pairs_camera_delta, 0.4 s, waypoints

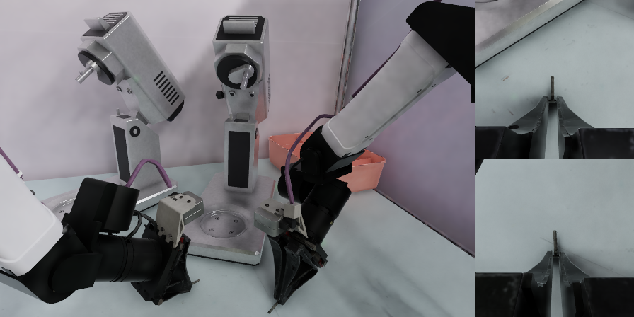R 68 215 478, -57 78 -26, -69 -29 66, 7. L -88 203 499, 59 28 76, 70 28 -65, 7. Camera 399, 2 -92 -38

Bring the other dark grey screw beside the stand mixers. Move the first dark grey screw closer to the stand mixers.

R: position x=+1 y=-24 z=-10 rotation rx=+0.1 ry=-0.2 rz=+0.3 grip=-7 | L: position x=+3 y=-22 z=-9 rotation rx=+0.2 ry=+0.1 rz=-0.1 grip=-7
